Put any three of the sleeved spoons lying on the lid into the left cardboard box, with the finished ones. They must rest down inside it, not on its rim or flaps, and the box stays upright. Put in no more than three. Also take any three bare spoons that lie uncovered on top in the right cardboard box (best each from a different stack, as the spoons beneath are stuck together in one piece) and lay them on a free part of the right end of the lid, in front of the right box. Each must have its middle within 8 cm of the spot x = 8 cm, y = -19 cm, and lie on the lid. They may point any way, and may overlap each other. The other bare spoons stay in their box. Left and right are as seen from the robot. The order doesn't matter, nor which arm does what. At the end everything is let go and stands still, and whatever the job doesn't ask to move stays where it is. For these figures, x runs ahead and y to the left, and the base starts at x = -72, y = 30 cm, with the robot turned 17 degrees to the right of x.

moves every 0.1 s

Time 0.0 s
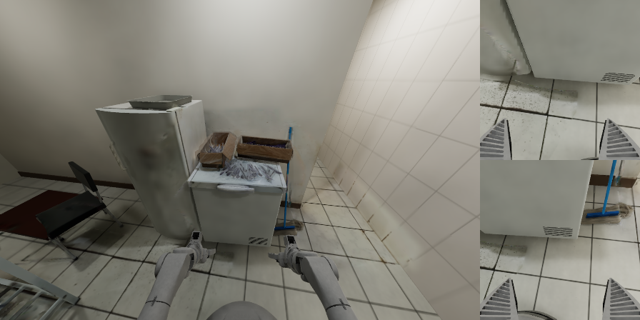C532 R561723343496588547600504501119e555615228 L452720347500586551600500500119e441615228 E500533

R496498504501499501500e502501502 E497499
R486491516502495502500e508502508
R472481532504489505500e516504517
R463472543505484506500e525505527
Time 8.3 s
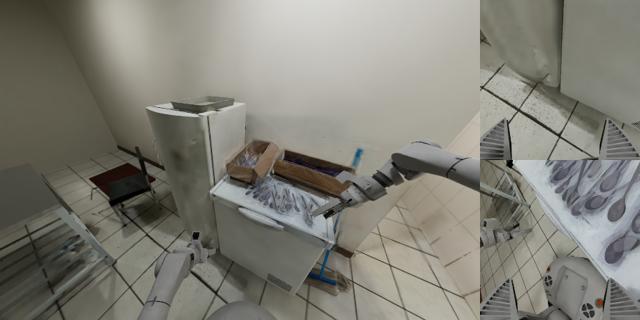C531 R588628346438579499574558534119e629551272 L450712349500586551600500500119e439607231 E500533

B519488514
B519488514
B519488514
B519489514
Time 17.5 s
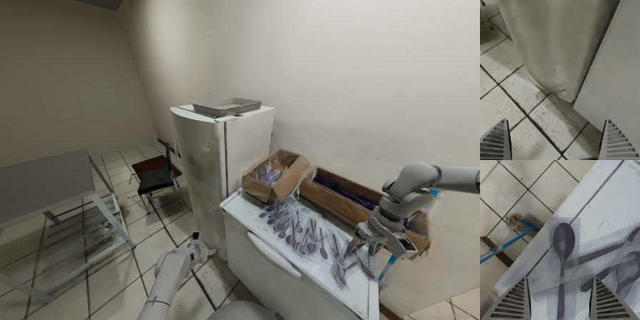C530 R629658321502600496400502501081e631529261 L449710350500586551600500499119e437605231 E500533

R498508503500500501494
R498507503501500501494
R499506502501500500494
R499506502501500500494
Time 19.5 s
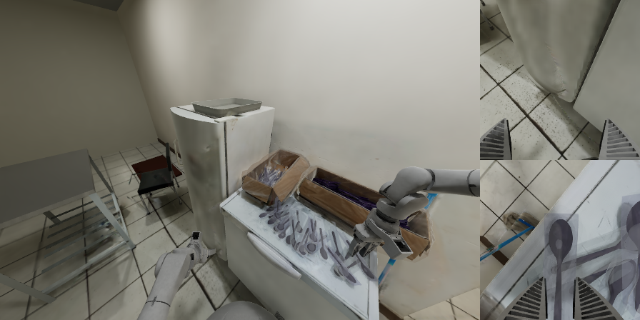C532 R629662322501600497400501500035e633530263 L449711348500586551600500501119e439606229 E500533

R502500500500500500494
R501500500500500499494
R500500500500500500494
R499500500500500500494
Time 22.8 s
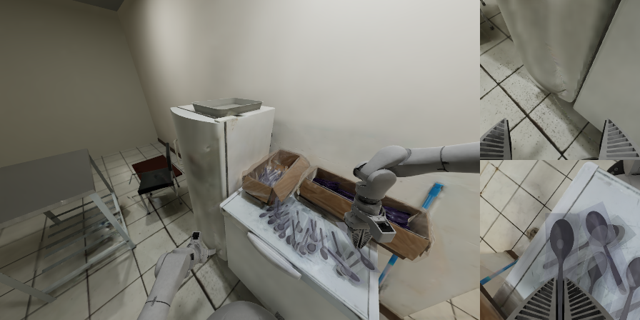C532 R623646322520597486403521508007e630521274 L450711348500586551600500501119e439606229 E500533

R492493498496503493500
R495494500497501495500
R496494501497501495500
R492491501496503493500e490496520
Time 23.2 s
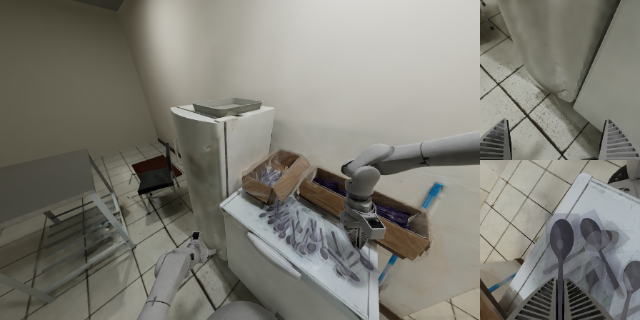C532 R620643321527594480405529510007e627518280 L449711348500586551600500501119e439606229 E500533

R495494503498501495500e493499513
hold
hold
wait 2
R499499509502501500500e499500502
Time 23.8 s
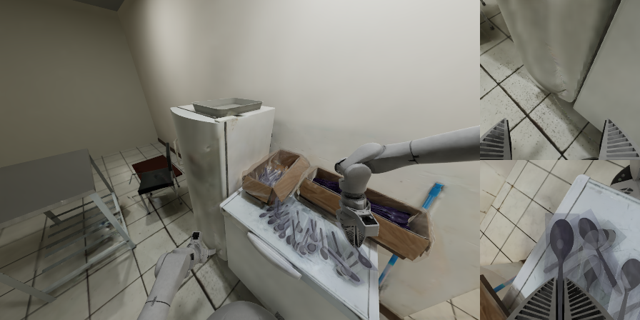C532 R619643322529593479406532511007e625518284 L449711348500586551600500501119e439606229 E500533

R495495531506503500500e494500510
R486490561510507501500e488501520
R473485585514511504500e481503529
R459481601517513507500e476505534
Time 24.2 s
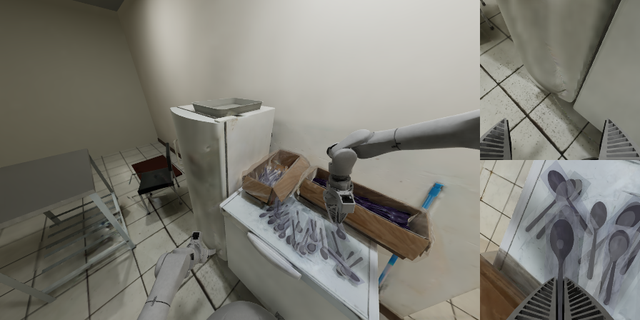C531 R610637350523597492407524527007e619519292 L450711348500586551600500501119e439606229 E500533

R442476610519514510500e470509537
R427472610519515514500e466513537
R417469602517515518500e463516534
R414468590515515521500e462518530
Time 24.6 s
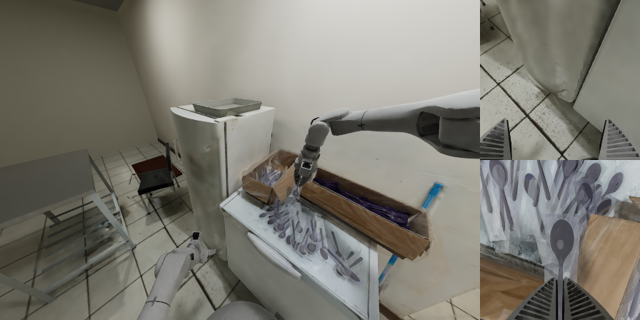C531 R577622395500599516413492549007e606524306 L449711348500586551600500501119e439606229 E500533

R420470574512514521500e464519524
R432474557508513519500e468518519
R449481539505510516500e475515513
R469490522503506510500e486509507
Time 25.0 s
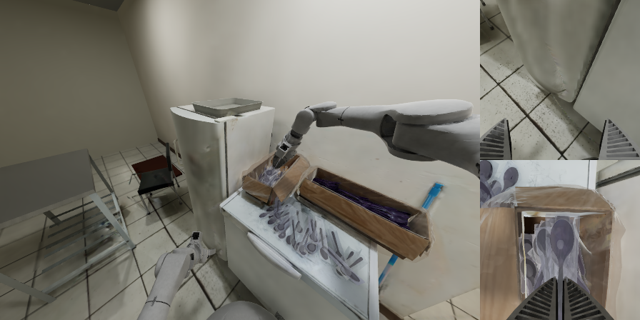C531 R552612416480594529428466560007e594529313 L449711348500586551600500501119e439606229 E500533

R489498508501503504500e495504502
R497499503
R499499501
R499498501
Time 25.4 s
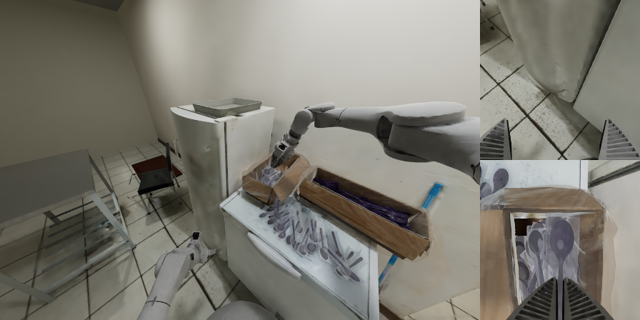C531 R550611418478593529429464561007e593531314 L449711348500586551600500501119e439606229 E500533

R499498501
R499498501
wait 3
R499505501
R499511502501499500500
R499515502502499500500
R501516501
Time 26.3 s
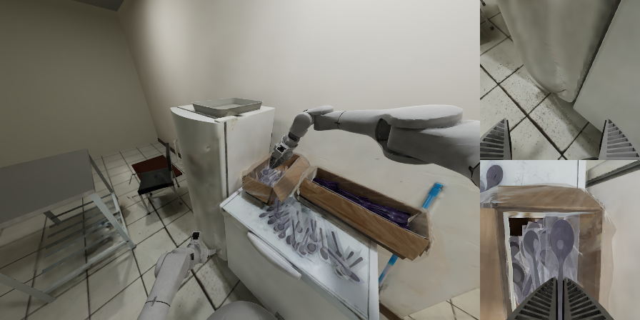C531 R548614419477592531429462560007e593532314 L449711348500586551600500501119e439606229 E500533

R503516501501500500500
R503516502
R502517502501500500500
R502517502
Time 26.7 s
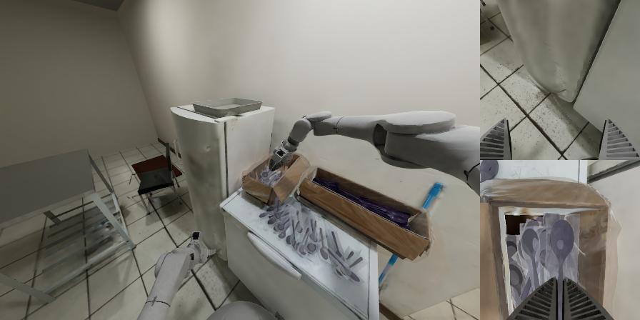C531 R549620420476591533430460559007e593535313 L449711348500586551600500501119e439606229 E500533

R502517501501500500500
R501517501
R502517501501500499500
R502517502502500499500
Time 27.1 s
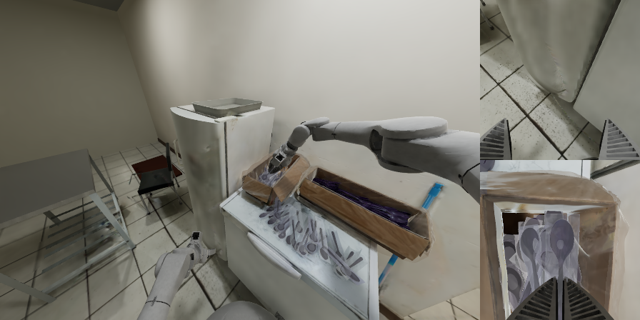C531 R548625422475590535430458558007e593537313 L449711348500586551600500501119e439606229 E500533

R502516501
R503515500
R503513500
R502513499
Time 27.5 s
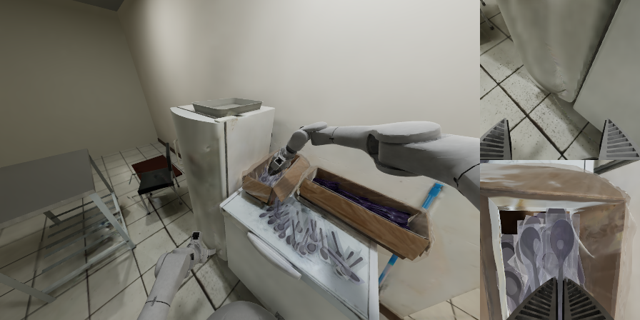C531 R548630422475590536430458558007e592540313 L449711348500586551600500501119e439606229 E500533

R502509498500499500517
R502505497500499500517
R503503498499499499511
R502503498
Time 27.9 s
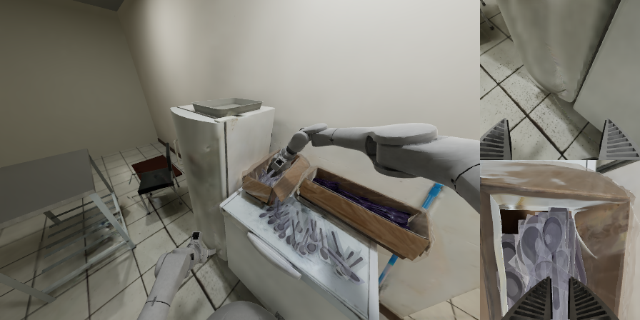C531 R549631422475590536430457557022e592541313 L449711348500586551600500501119e439606229 E500533

R501503498
R501502498
R502502499
R501495499
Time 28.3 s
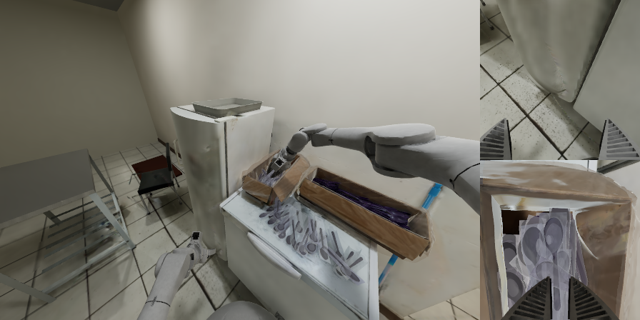C531 R549631422475590535429458557023e592540313 L449711348500586551600500501119e439606229 E500533

R500489499
R500490501
R501488502
R500485501
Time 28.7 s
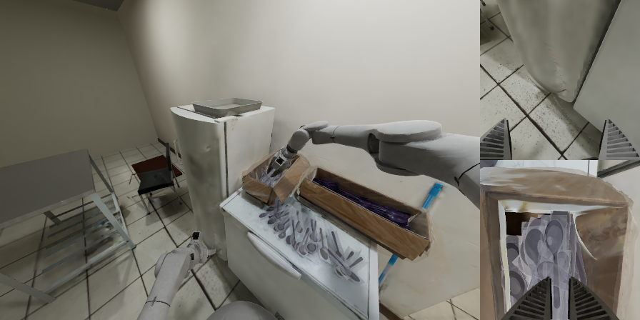C532 R549628421475591534429459557023e593539313 L449711348500586551600500501119e439606229 E500533

R501482501500501500500
R501481500499502500500
R501481500
R500482500499501500500
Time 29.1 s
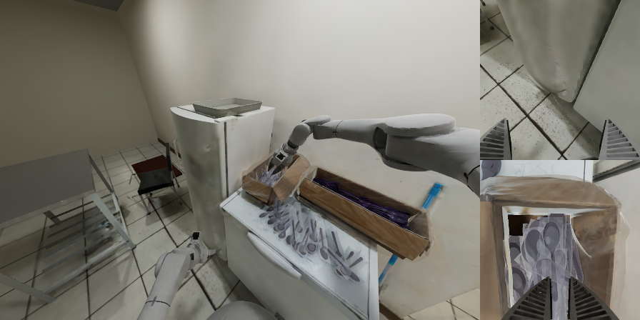C532 R549622419476591533429461559023e594535313 L449711348500586551600500501119e439606229 E500533

R501488501
R499488501
R499485499499500500500
R500482499
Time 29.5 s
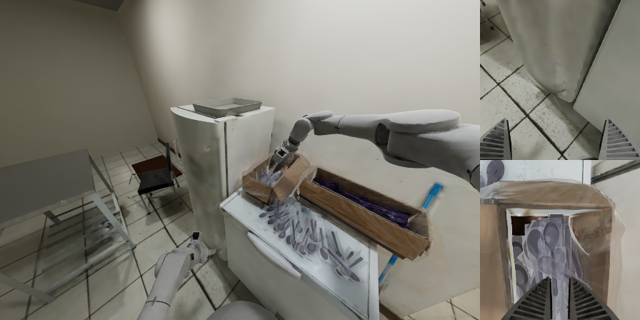C532 R550618419477592532429462560023e594533313 L449711348500586551600500501119e439606229 E500533

R499481499499500500500
R499487500
R499488500499500500500
R499485498
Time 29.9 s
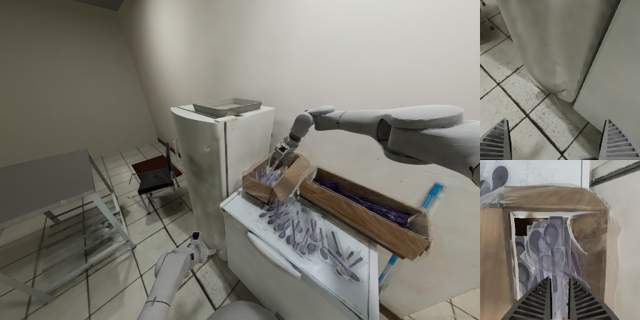C532 R550614418478593530429464561023e593532314 L449711348500586551600500501119e439606229 E500533

R498488500
R499493502
R499497502
R499497501
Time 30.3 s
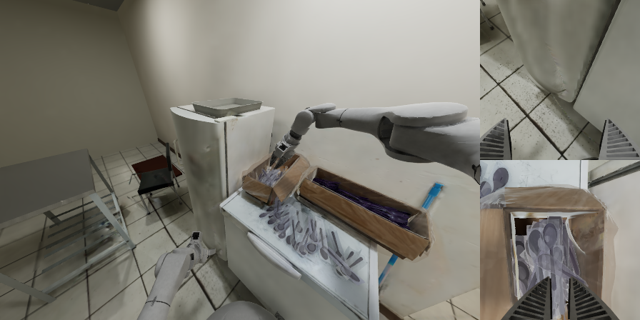C532 R550612418478593530429464561023e594531314 L449711348500586551600500501119e439606229 E500533

R498497501
R498497501
R499498501
hold
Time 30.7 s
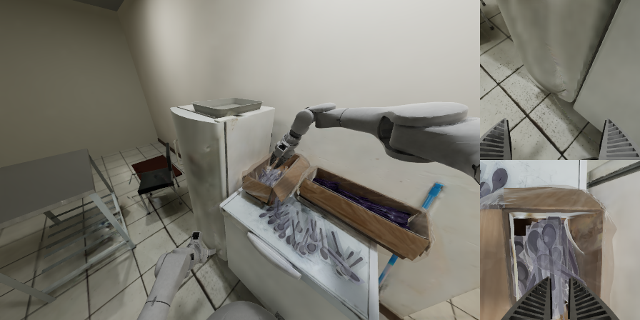C532 R550611418477593530429463560023e594530313 L449711348500586551600500501119e439606229 E500533

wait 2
R505502497499500498500e501498500
R521509489498498493500e508495496
R543519476497495488500e519490490
R563526462495494485500e530486483
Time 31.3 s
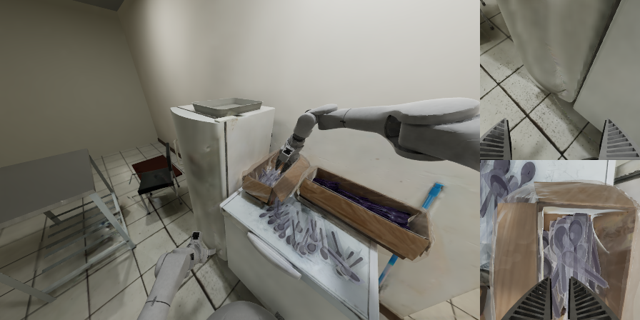C532 R562618410488596525423475558023e598528311 L449711348500586551600500501119e439606229 E500533

R575530448493493484500e536484477
R580534433490492484500e538483472
R578537418488492486500e538484467
R569536408486492490500e537485463
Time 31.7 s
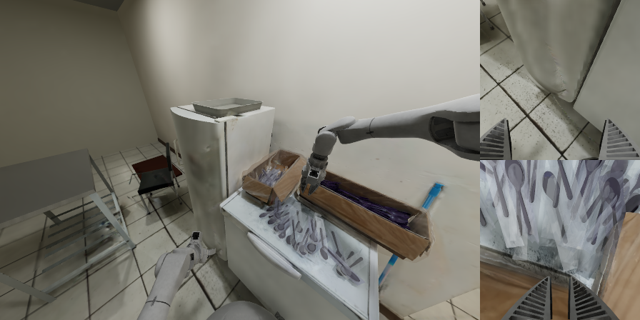C532 R596634379509599508414503551023e613522300 L449711348500586551600500501119e439606229 E500533

R554534402485493494500e533489462
R539530404486494497500e528492463
R523524414488495499500e523495467
R510517434491496501500e516497474
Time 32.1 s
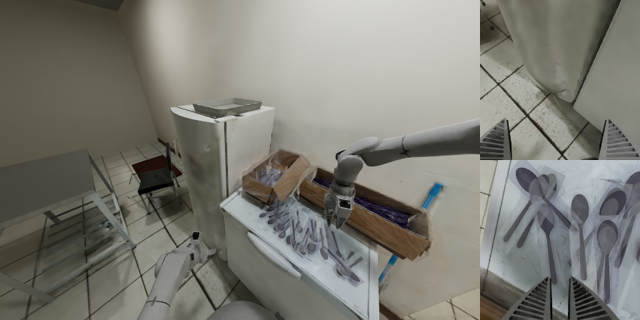C530 R610646342514598489411517542023e622518287 L449710350500586551600500499119e437605231 E500533

R502510460495497502500e509499484
R499503485e504499493
R499500497
hold
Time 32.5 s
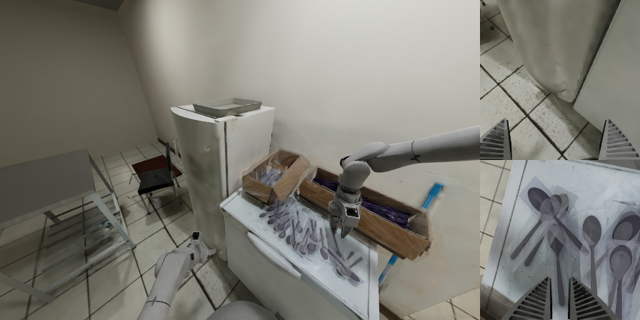C530 R610647335513598487410517540023e624518283 L449710350500586551600500499119e437605231 E500533

R501502498
R501502498
R501502498
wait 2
R501504497504499501500
R502507494507497503500
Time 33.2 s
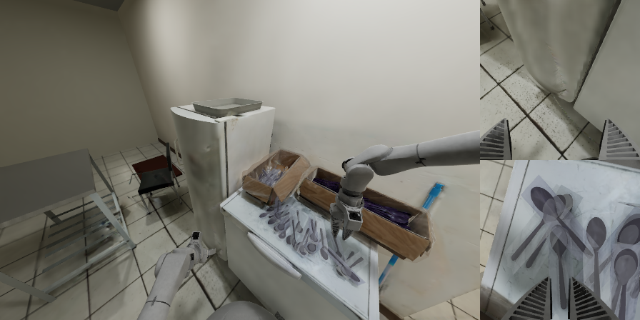C530 R612649333513599490409516538023e626519279 L448710350500586551600500499119e437605231 E500533

R500508496510496506500
R501508497512496506500e517527446
R499508498510498506500e512531450
R496510496508499506500
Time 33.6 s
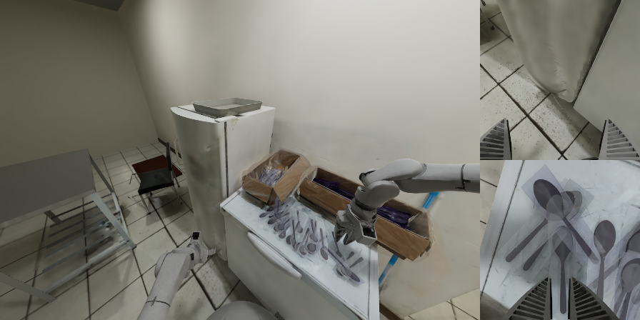C530 R613653331507600504406505534023e631527263 L449710350500586551600500499119e437605231 E500533

R497512498505499503500
R496513499502500502500
R500512502
R502511502
